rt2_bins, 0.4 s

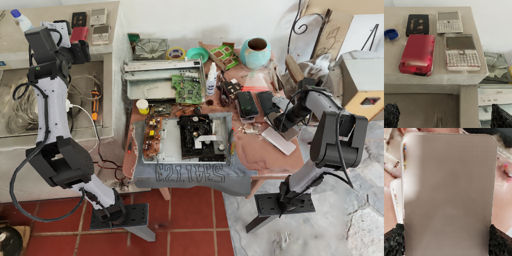R 303 -364 70, 18 13 -97, 51 -86 -2, 66. L 494 398 381, 93 -1 -36, -1 -100 1, 75. Camera -189 33 895, 53 -2 -85, -7 -100 -2

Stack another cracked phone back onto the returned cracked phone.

0 109 129 98 129 128 131 112 128 128 128 128 128 128 49
